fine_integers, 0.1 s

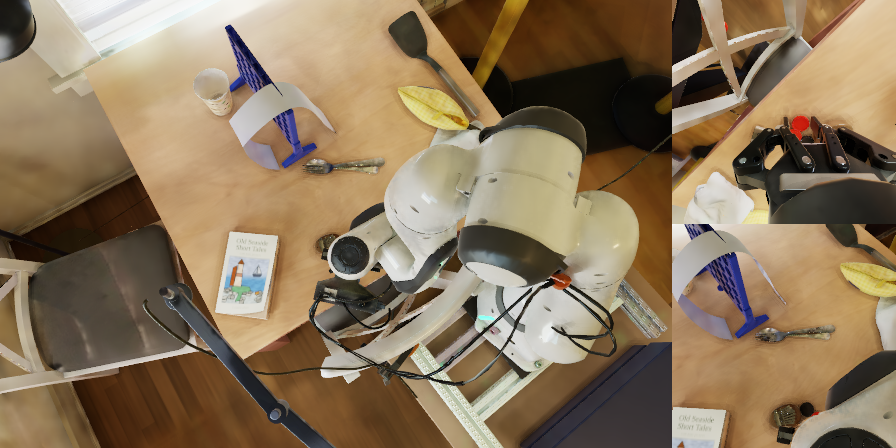R 297 223 17, 8 -11 -99, 77 64 0, 44. Camera 161 366 1236, 19 -13 -97, -60 -80 -1
29722,22302,1651,12767,27384,-921,4425

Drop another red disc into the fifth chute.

29918,22652,455,12831,27493,-854,4355
